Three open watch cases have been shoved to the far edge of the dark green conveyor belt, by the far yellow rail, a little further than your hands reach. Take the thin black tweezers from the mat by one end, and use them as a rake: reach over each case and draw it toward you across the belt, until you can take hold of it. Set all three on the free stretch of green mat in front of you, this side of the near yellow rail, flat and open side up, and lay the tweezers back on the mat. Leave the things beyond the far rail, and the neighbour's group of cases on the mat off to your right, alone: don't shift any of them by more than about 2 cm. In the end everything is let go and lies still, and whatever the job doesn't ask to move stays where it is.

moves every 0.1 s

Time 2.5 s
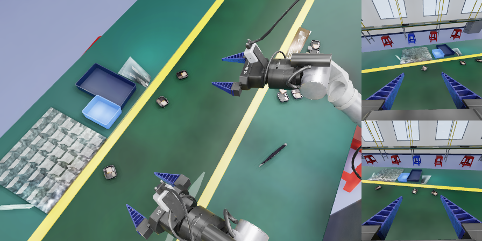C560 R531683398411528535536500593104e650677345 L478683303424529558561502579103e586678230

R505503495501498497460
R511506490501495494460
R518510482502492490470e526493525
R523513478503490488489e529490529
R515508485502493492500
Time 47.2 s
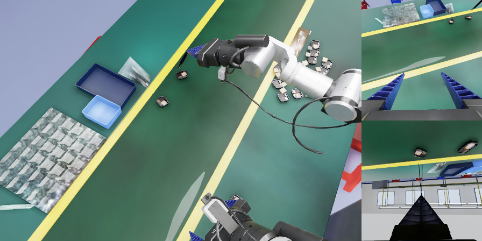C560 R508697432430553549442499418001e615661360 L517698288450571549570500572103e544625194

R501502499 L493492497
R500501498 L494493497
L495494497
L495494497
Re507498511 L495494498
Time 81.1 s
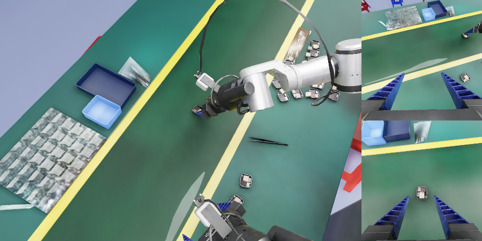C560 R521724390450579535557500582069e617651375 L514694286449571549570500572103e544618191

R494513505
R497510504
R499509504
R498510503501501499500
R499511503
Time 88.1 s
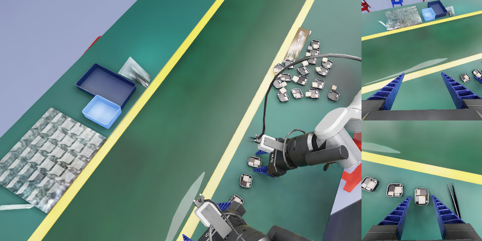C560 R565731340441580516525500597059e651664374 L514694286449571549570500572103e544618191

R498462512500499501540
R498457523500500501540
R497457536501500502530
R498461540501499502511
R499463545e515468526
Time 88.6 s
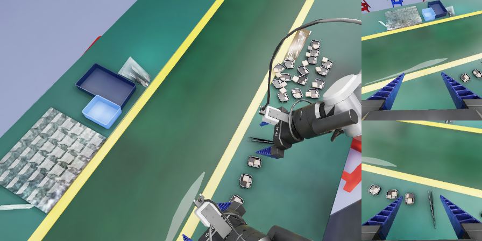C560 R565712355441579515525500597102e653652386 L514694286449571549570500572103e544618191

R498463543e516467523
R500465543
R500465542
R499470534
R498476526
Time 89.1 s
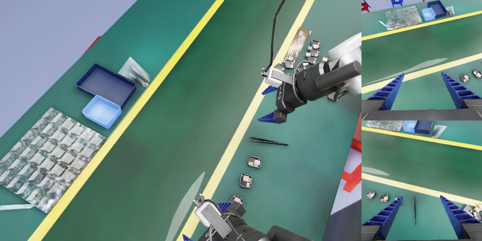C560 R566697374441579515525500597102e660634395 L514694286449571549570500572103e544618191

R499488514
R498496506
hold
hold
hold
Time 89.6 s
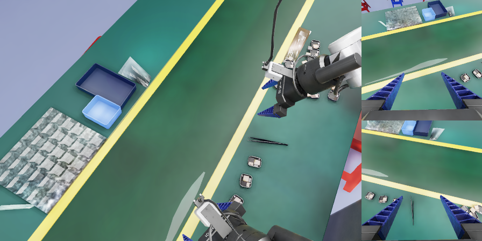C560 R565695376440579516525500597102e661631396 L514694286449571549570500572103e544618191

hold
hold
hold
hold
hold
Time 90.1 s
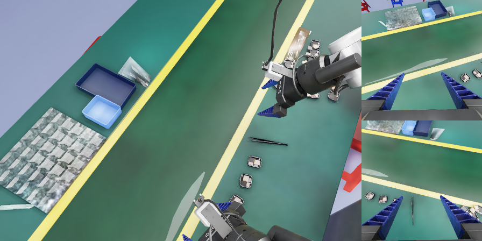C560 R565695376440579516525500597102e661631396 L514694286449571549570500572103e544618191

hold
hold
hold
hold
hold
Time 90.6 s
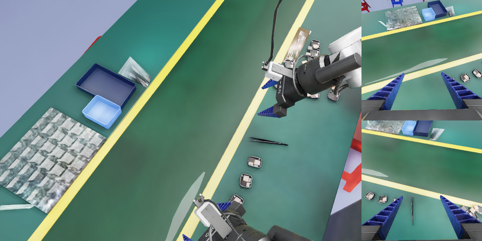C560 R565695377440579516525500597102e661631396 L514694286449571549570500572103e544618191

done
